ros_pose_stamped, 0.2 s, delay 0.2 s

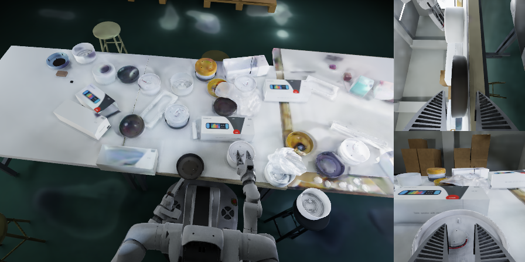R 573 -219 105, 94 8 -34, 8 -100 0, 49. L 376 134 17, 91 -41 0, 0 0 -100, 55. Camera -112 25 1411, 53 3 -85, 10 -99 2
right_pose: {position: {x: 0.5726, y: -0.2193, z: 0.1046}, orientation: {x: -0.819, y: -0.033, z: -0.572, w: 0.024}}
right_gripper: {position: 0.0486}
left_pose: {position: {x: 0.3762, y: 0.1343, z: 0.0175}, orientation: {x: -0.382, y: 0.596, z: -0.594, w: 0.383}}
left_gripper: {position: 0.0545}

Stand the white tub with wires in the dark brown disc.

right_pose: {position: {x: 0.5726, y: -0.2194, z: 0.1046}, orientation: {x: -0.819, y: -0.033, z: -0.572, w: 0.025}}
right_gripper: {position: 0.0493}
left_pose: {position: {x: 0.3755, y: 0.1376, z: 0.0186}, orientation: {x: -0.383, y: 0.595, z: -0.593, w: 0.384}}
left_gripper: {position: 0.0553}
